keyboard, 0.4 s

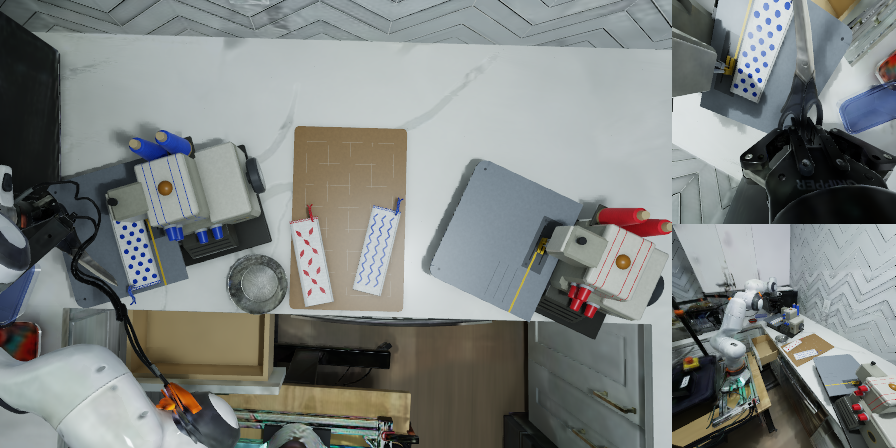R -561 983 36, -1 100 0, -75 0 -67, 22. Camera 1147, 0 100 3, 100 0 0

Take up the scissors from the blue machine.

> d2 f21 s2 x22
